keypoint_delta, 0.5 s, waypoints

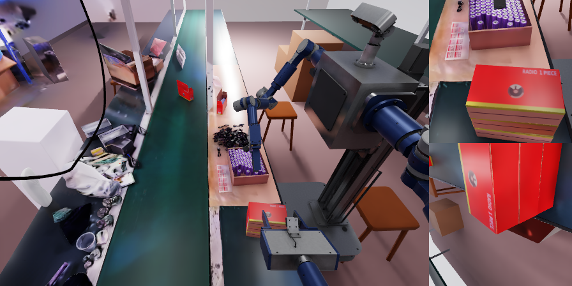R 181 682 612, 4 60 -80, 11 79 60, 85. L 194 580 329, 0 45 89, 100 1 0, 86. Camera 887, 0 66 75, 100 0 0

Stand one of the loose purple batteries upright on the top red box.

R474472631426518514464514522 L483509624475513488548514495
